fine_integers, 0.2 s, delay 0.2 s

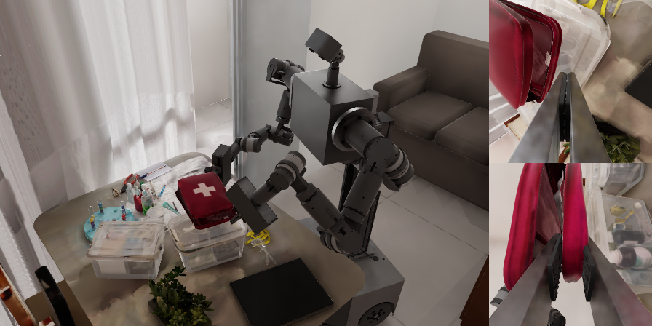R 489 26 175, 65 76 -1, 1 -1 -100, 14. L 478 286 216, 26 -51 -82, -37 73 -57, 0. Camera 795 1238 1120, -28 -77 -56, -94 34 0
48887,2600,17520,-15087,5506,-5658,1419,47775,28566,21553,-6732,27932,-8744,0

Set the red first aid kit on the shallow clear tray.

47181,-3455,17245,-14465,7476,-7575,0,47740,23346,21067,-6461,27204,-10345,0
